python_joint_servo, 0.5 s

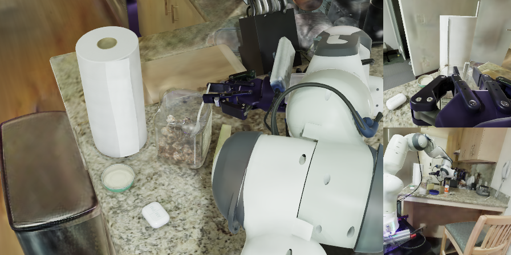R joints 7 20 -7 -106 79 89 52, 578 274 192, -14 97 -19, 99 14 0, 32. Camera -206 -4 907, 66 27 -70, 38 -93 0
arm.servo_j([0.125, 0.341, -0.117, -1.851, 1.382, 1.557, 0.908])
arm.gripper.move(0.032)

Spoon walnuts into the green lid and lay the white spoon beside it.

arm.servo_j([0.359, 0.167, -0.125, -1.719, 0.652, 1.899, 1.458])
